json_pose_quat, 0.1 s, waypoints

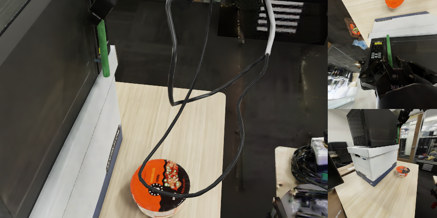R 545 -161 487, 58 -8 -81, 14 99 0, 39. Camera 349 381 849, 11 -67 -73, -99 -15 0
{"arm": {"position": [0.545, -0.161, 0.487], "rotation": [0.305, 0.066, 0.950, -0.022], "gripper": 0.039}}

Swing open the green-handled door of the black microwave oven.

{"arm": {"position": [0.544, -0.160, 0.486], "rotation": [0.299, 0.072, 0.951, -0.024], "gripper": 0.000}}
